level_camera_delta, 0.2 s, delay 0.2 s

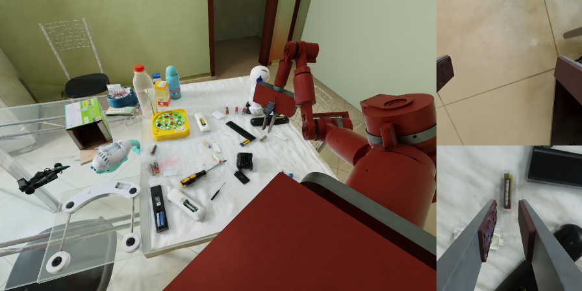R 195 551 655, -10 99 -11, -74 -1 67, 20. L -408 1011 -266, -17 97 17, 71 0 71, 94. Base. Head -46 45. Camera 602, -1 70 71, 100 1 0

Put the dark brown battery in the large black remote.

R502507500500500499498 L500500500 B500500500 E500500
